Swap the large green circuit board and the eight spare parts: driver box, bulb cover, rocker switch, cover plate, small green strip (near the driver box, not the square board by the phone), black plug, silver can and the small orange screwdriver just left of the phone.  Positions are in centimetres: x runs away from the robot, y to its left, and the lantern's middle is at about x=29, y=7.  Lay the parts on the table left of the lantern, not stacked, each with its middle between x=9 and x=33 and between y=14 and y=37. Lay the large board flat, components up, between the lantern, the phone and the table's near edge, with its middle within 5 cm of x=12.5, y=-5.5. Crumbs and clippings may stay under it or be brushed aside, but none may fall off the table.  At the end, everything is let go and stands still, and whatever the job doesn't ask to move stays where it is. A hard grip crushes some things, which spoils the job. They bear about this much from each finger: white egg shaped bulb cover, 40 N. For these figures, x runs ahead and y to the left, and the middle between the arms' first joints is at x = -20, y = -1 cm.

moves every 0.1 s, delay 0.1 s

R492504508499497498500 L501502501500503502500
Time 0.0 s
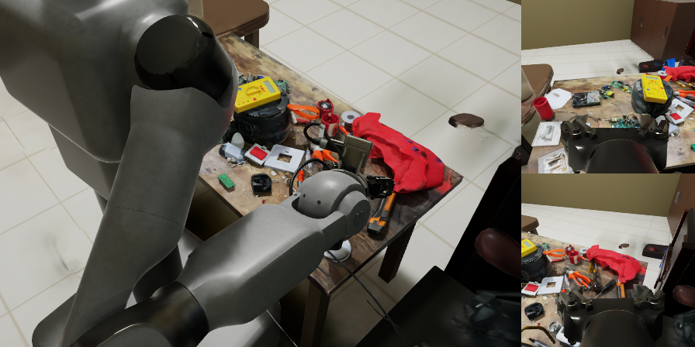C547 R553676418534557575591500458088e462624300 L431676520569555547556501417088e333630410

R484507517497494496500 L502505502500506505500
R467512533494486490500 L502509506501512510500
R455516544492479485500e542493491 L504511507501516513500e469480562
R448516548491474484500e560495493 L504512510501518514500e468473574
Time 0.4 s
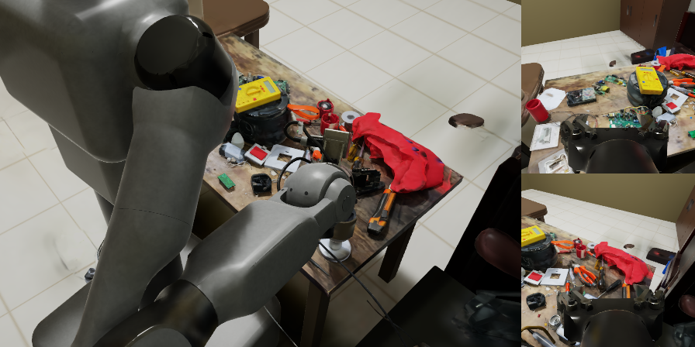C547 R543681429530560575595483475088e472624299 L432679522568563537542507410088e327627423

R450516546489472482500 L504515508501519515500
R454515543489472481500 L503515509501519516500
R456513542489472481500 L504514509501520516500
R459513539489472481500 L504514509501520515500e498460579
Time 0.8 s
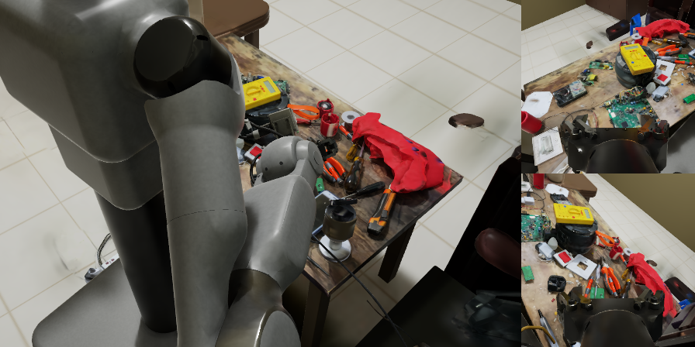C547 R524689446518566573588457518088e499627303 L434685524561577519513514402088e321615453

R460511538489471481500 L504515510501519515500e506455578
R462512537488472480500 L503517508501519516500
R465511537489472480500e517557559 L503516508501520516500
R462511539489473481500 L503515509501520516500
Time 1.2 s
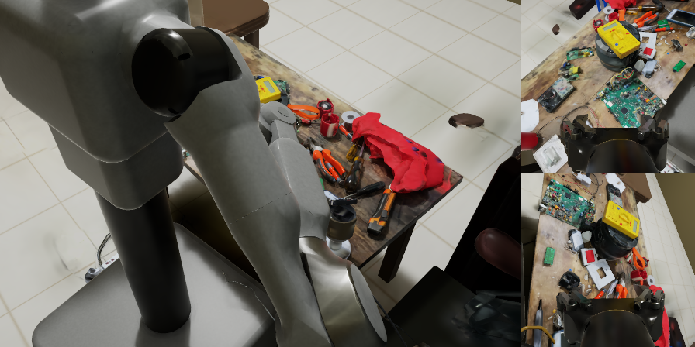C547 R509694460509575565558442558088e522640323 L436691527547588505482515403088e326599483

R465510540489473480500 L503514511501519516500
R465511539489472480500e515538582 L503514509501519516500
R466513540489471480500e499537581 L503515510501520516500
R464516539488473481500 L502515508501519516500
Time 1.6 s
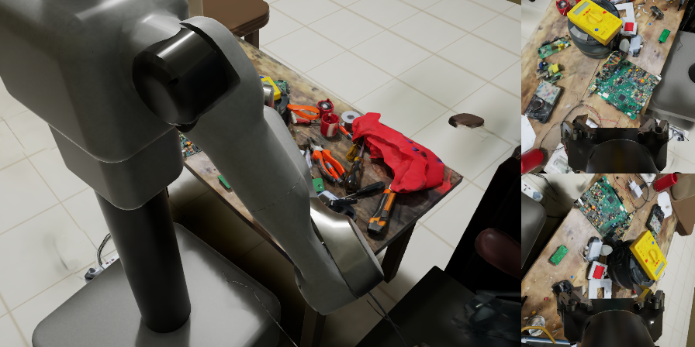C547 R494699475508583555512444582088e527656354 L438696530527596496453510412088e343581507

R466517542488473480500 L501514509501517515500
R465520545488473479500 L501511506501513511500
R466524547488473479500 L501508506501509508500
R470531548489475481500 L500504503500505504500
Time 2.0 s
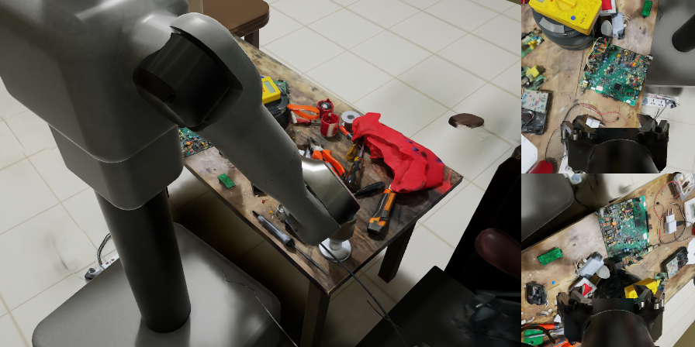C547 R477707492511589544465462586088e525660389 L439700532510599494436502423088e361571519

R480536550490477480500 L500501502
R488537534492485487500e487484553
R500531521495492492500e498484533
R509516510498497495500
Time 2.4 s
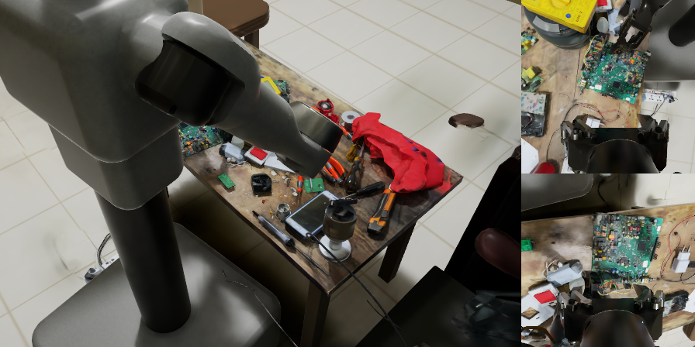C547 R473720507519590539440479577088e523654414 L439700533509599494435501424088e364570520

R502506502 Le503496501
Le503496501
hold
hold
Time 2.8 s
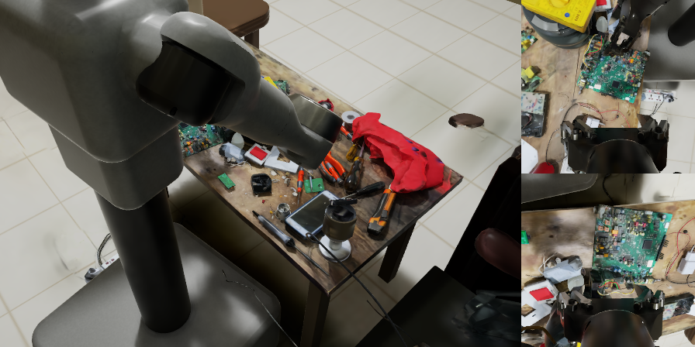C547 R473721508520590539439480577088e524653416 L439700533509599494435501424088e364570520

hold
R504509502497502503500
R508517505495504507500
R511525511497504505500
R510531512e499497506
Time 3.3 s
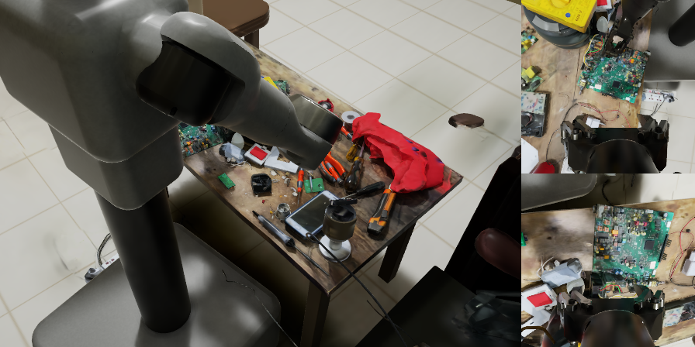C547 R475727510515592535442480579088e523653417 L439700533509599494435501424088e365570520

R505525506e501494508
R506513504
R502505503500500499460
R500502501500500500460
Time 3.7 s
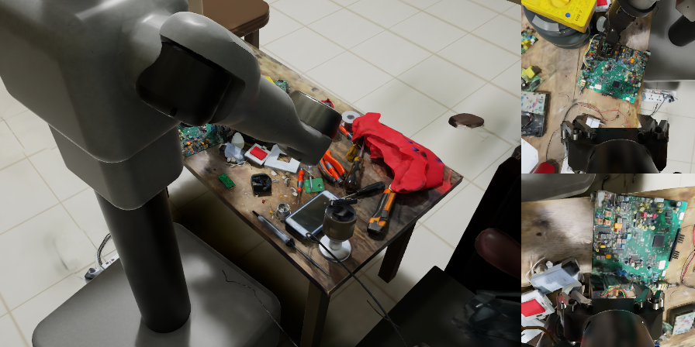C547 R477734512516593534443481580079e523652418 L439700533509599494435501424088e365569520

R499500500500500500460
R500500500500500500460e503496503
R500500500500500500460e503496503
R500500500500500500460
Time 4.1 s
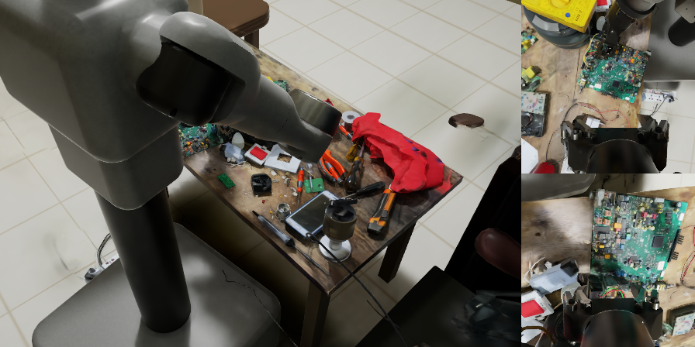C547 R476734512516593534442481579074e524651419 L439700533509599494435501424088e365569520

R497494498
R494487496
R492480495
R493476497
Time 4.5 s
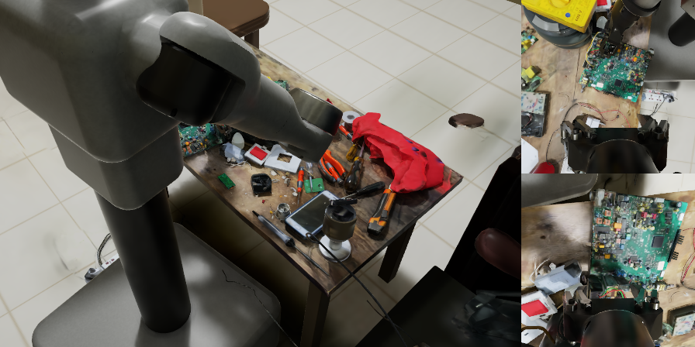C547 R475731510516593533442482580074e524650419 L439700533509599494435501424088e365569520

R496484500e509489507
R498492502e507490507
R500497502
R499498501
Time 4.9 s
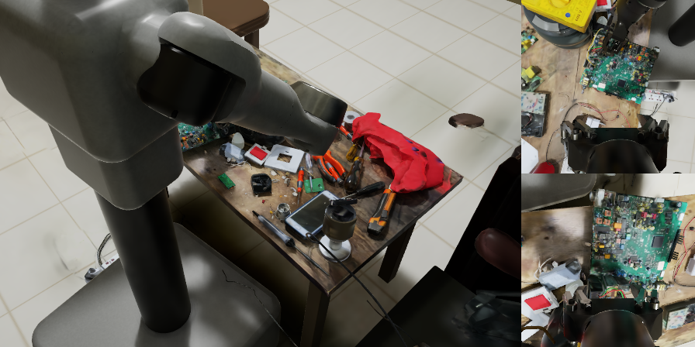C547 R474727509516593534442481580074e526648421 L439700533509599494435501424088e365569520

R499498501
R499498502
R499499502
hold
hold
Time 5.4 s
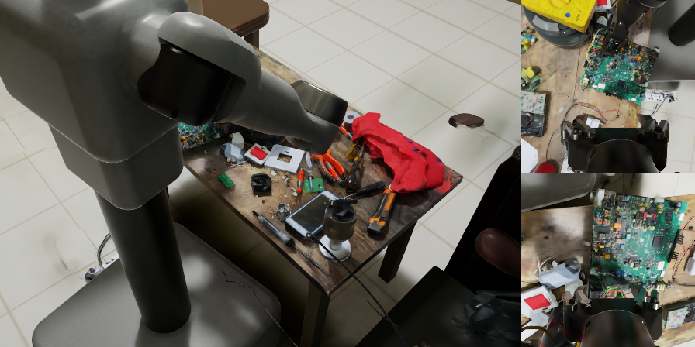C547 R474727510516593534442481579074e527648420 L439700533509599494435501424088e365569520

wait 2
R495498494501498500490
R489495488501495500490
R486491475500490500490
R485487466499487500490e521488492
R499485462500484500490e534479484
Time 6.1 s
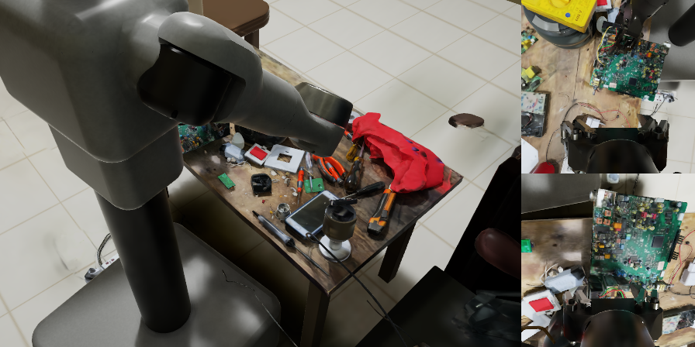C547 R470724501512593535434481573074e533645416 L439700533509599494435501424088e365569520

R512483464501481500490
R535485464500477499490
R544485466500472500490 Le505494501
R558487473500471499490 Le505494501
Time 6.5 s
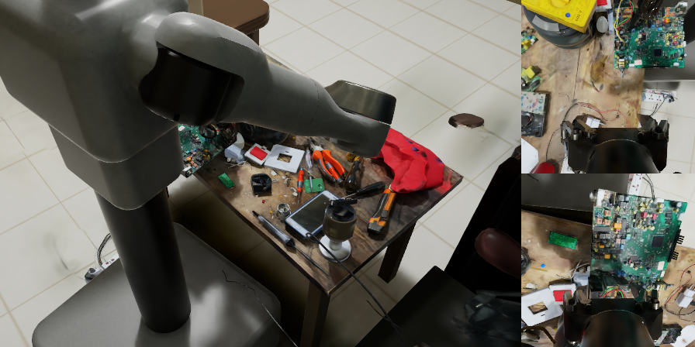C547 R481718487499593538414480546074e549632403 L439700533509599494435501424088e365569520

R561489478500471499490
R565490485500474499490
R568492487499477499490
R570493491499482499490 L506504490
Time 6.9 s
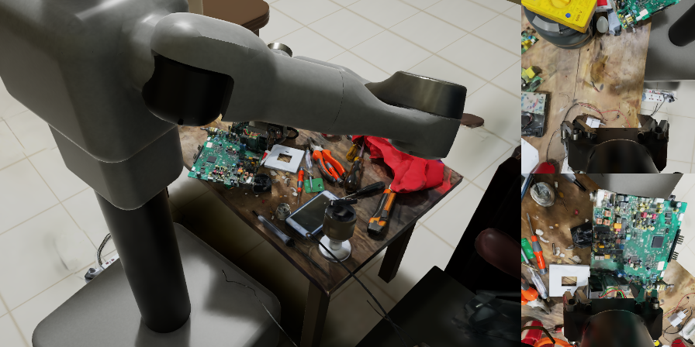C547 R504714479483593534402479508074e563614384 L439700533509599494435501424088e367568521

R572495493499485498490 L512507480
R572496496500490498490 L523512459499503500500
R572496497499495499490e505469493 L531516446499505499500e538501515
R573496498499500499490e505470499 L536518435498507499492e549504517
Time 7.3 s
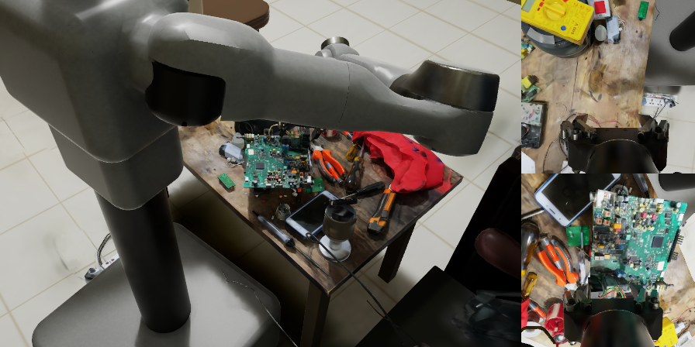C547 R530712477477593530403479491074e566603376 L448704521510599494434503425088e375570524

R575495503500503498490 L534519434498507500492
R574495504499506498490 L536518433497508499471
R573496505499509498490 L536518432497508499476
R572495508500510498490e501485515 L537518433498507499463e569518506
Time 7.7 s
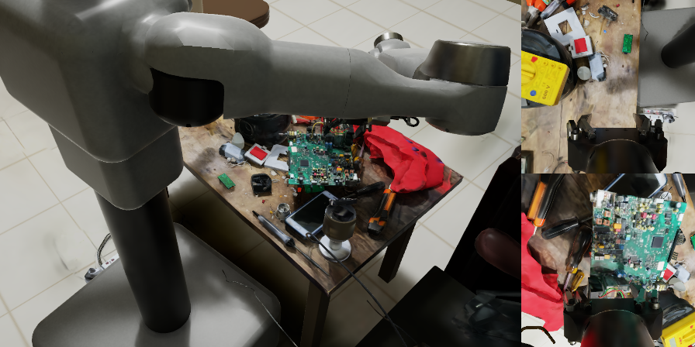C547 R558710479480593531402480497074e567595378 L462712496511599492427502431062e396575529

R571496509500510499490e500485521 L537518432498507499475e575519501
R564495510499508499490 L533520438499507500484
R558495511499507499490 L531524441498506500500
R542497508500505499490 L523524458499503500500
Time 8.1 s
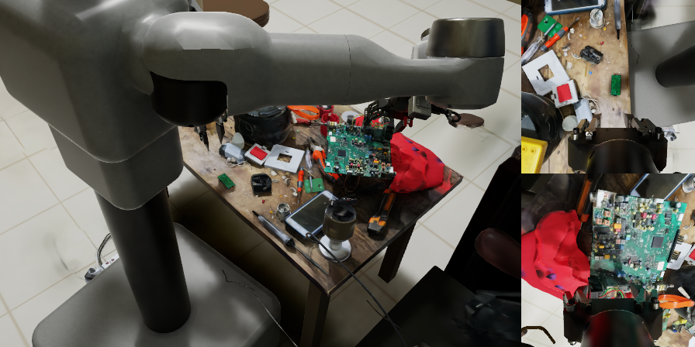C547 R581708483483593532402480507074e567592385 L476720471511599488422501438038e421584529

R532498505500504498490 L514523476500502500500e543510487
R516501501e499493511 L505514492e524501492
R506501500e499493508 L499506500
R503500498 L499501503
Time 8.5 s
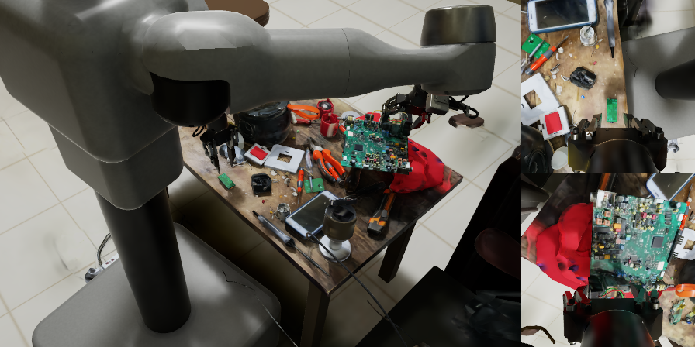C547 R588708484486593533402482510074e566591390 L480725464511599488421501439038e433588525

R502499499
R502499499
R502499499
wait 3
L500509499
L500517498
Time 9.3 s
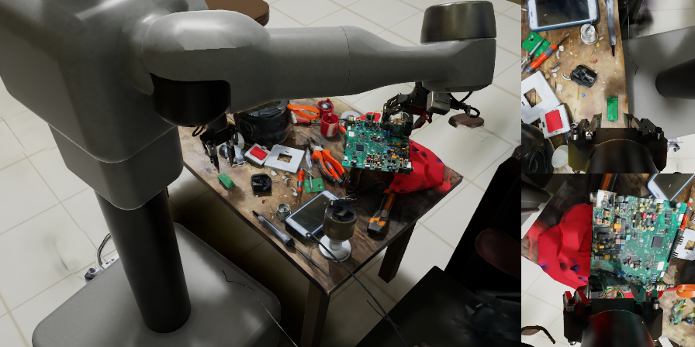C547 R589707484486593533402482510074e566590390 L480726465511599488421502439038e435589525

L499524497e521506491
L500526497e527504488
L500519501
L499511502
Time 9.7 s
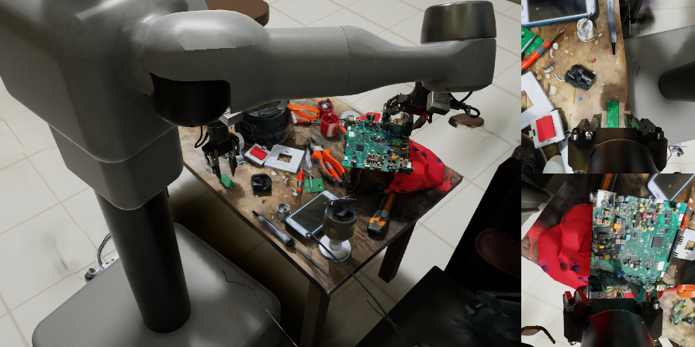C547 R589707484486593533402482510074e566590390 L480735464511599488421502439038e441591522

L499504499499500500478e511495494
L499502499499501500478e513491494
L500500503501501500484
L499500502501500500493
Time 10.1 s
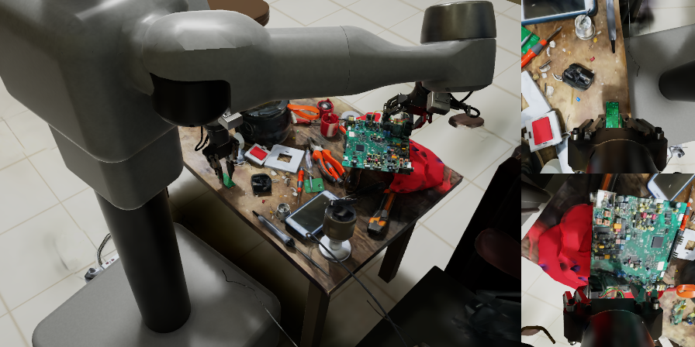C547 R589707484486593533402482510074e566590390 L480736464511599487420501439023e444590520

L499500500500500500493
L499500500500500501493
L498493500500500501478
L499485501
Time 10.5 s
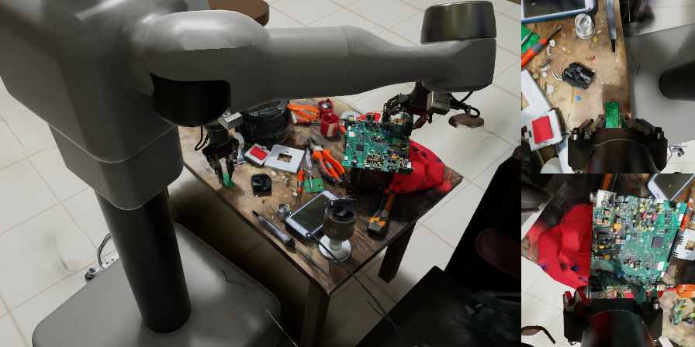C547 R589707484486593533402482510074e566590390 L480735464510599488421501439022e444588520

L497478502
L495475504
L497484503e497481500
L499494500e502490498
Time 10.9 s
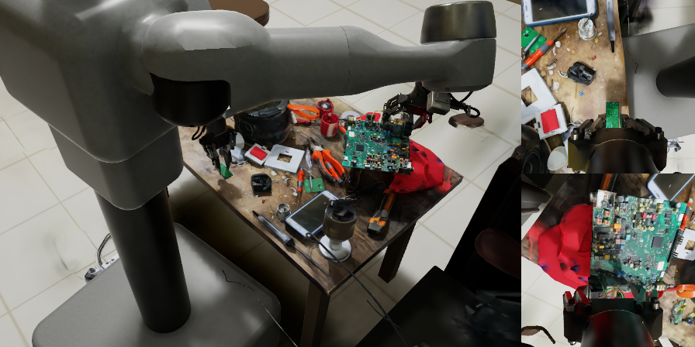C547 R589707484486593533402482510074e566590390 L479728466511599488421501439022e442583521

hold
hold
hold
hold
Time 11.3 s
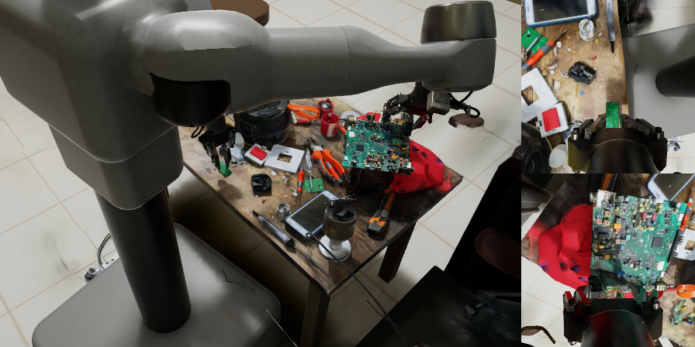C547 R589707484486593533402482510074e566590390 L478728466510599488421501439022e441580521

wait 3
L496499510500499500490
L492498521500498500490
L483499543500494500490
L478499557500491500490
L473500570501488500490
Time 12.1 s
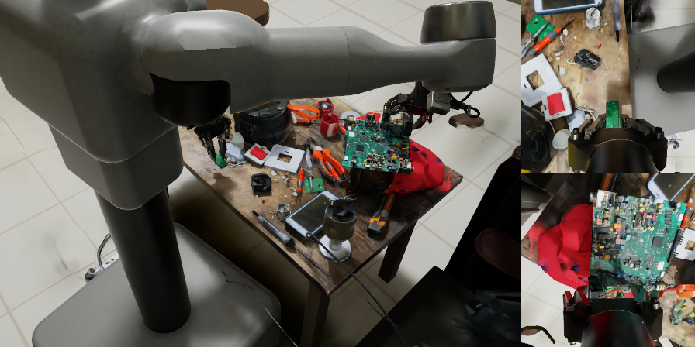C547 R589707484486593533402482510074e566590390 L473727479511599487425500434022e433577524

L475501572501487500490
L474503574501486500490e459490508
L475504574502486500490
L476508567502489500490
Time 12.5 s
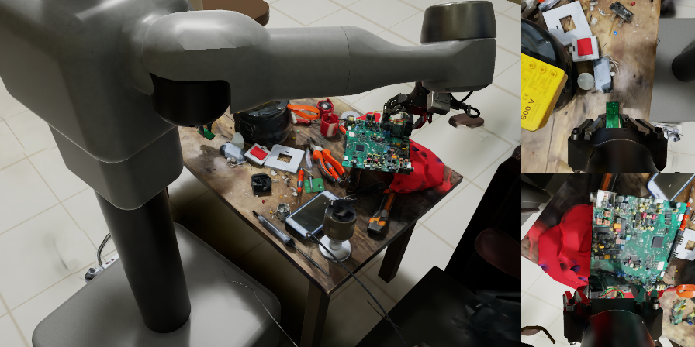C547 R589707484486593533402482510074e566590390 L463728506514599490438501421022e418573528

L480511559501492500490
L487516537501495500490
L493521519501497500490e494519504
L497516504e497517503
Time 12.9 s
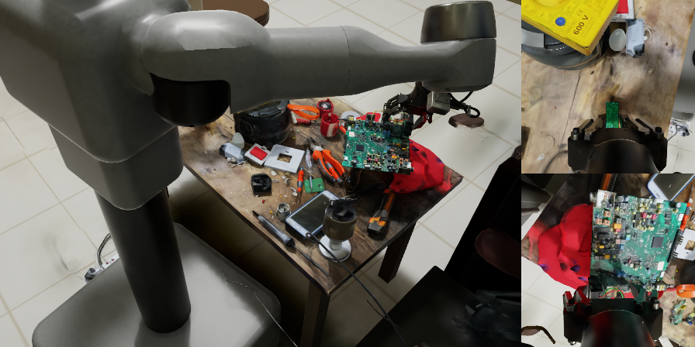C547 R589707484486593533402482510074e566590390 L458733522515599492444502417022e411575529

L499509502
L501504501500500500514
L500502501500500500512
L500501501500500500510
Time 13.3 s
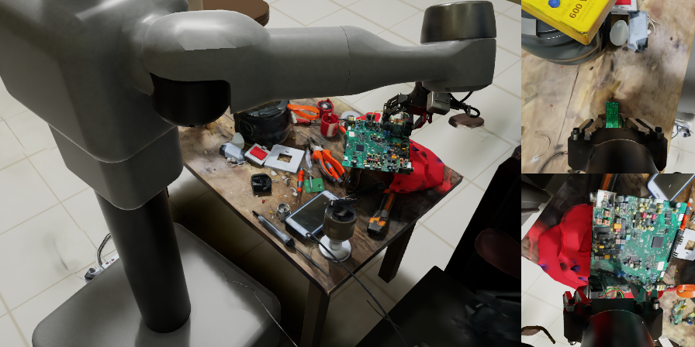C547 R589707484486593533402482510074e566590390 L457736522515599492445501416031e411578530

hold
hold
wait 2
L499491500501501500500
L498481501501502500500
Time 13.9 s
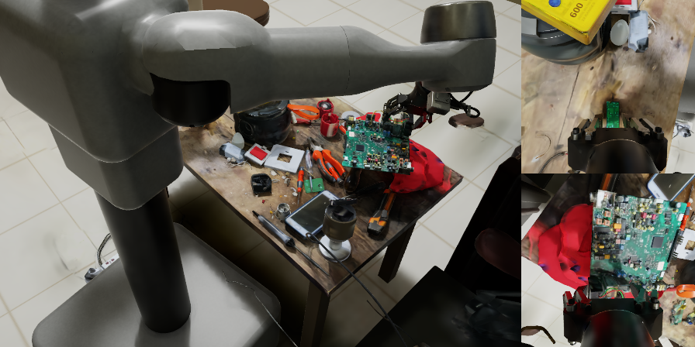C547 R589707484486593533402482510074e566590390 L457735522515599492445502417033e411577530

L501479493504511501500
L504483484507518501500
L509487473510527501500
L509490471512532501500
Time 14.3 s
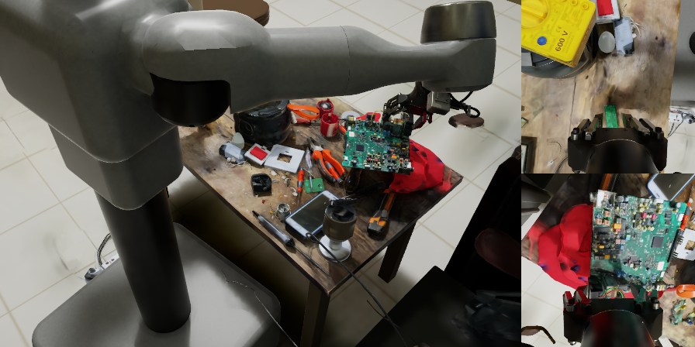C547 R589707484486593533402482510074e566590390 L459728518513599499426509433033e416570528

L510492470513534502505e538489489
L509493473513534502505e540492487
L512493474512534501508
L512492477513535502506
